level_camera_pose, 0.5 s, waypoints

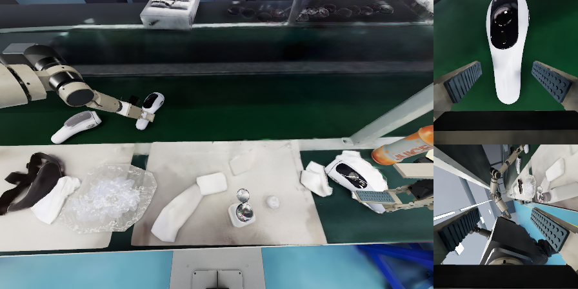R 252 239 50, -100 5 5, 4 97 -26, 76. L -314 505 405, -3 86 51, 94 20 -28, 76. Base. Head 0 63. Camera 527, 0 89 46, 100 0 0
R563560262400505505504597474076 L421626351497586551594520472076 B500500500 E500500

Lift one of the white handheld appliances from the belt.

R563560262400505507504597475076 L421630353497586551594520472036
